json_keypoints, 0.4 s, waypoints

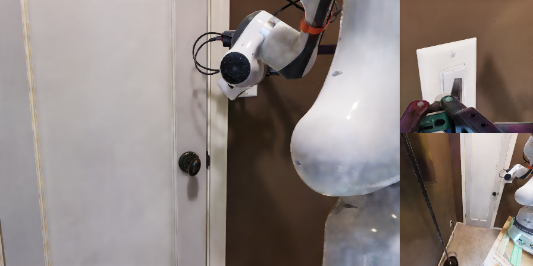R 644 234 1176, 100 -2 -5, -2 -100 0, 69. Camera -481 78 1218, 94 29 -21, 29 -96 0
{"arm": {"points": [524.0, 237.3, 1181.9, 644.9, 279.0, 1175.9, 642.8, 189.9, 1175.9]}}

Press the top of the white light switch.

{"arm": {"points": [547.5, 242.3, 1178.6, 668.4, 284.1, 1172.4, 666.2, 194.4, 1172.7]}}
